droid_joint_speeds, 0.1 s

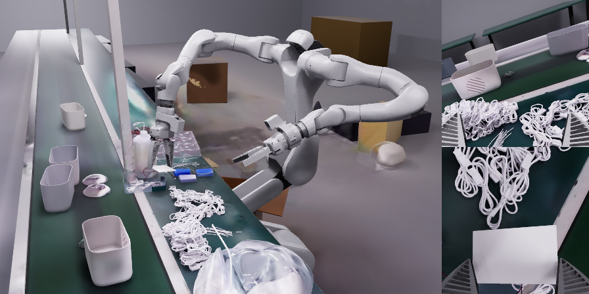R joints 18 -26 -118 -87 26 -22 51, 598 -24 106, 19 18 -97, 84 48 25, 97. L joints 167 44 -24 -165 -26 20 34, 367 265 200, 93 1 -36, -10 -95 -30, 119. Camera 959 1686 819, -32 -88 -34, -94 34 0

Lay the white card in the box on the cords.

[-0.17, 0.23, 0.11, 0.69, 0.25, -0.26, 0.22, 0.21, 0.00, 0.00, 0.00, 0.00, 0.00, 0.00, 0.00, 0.01]
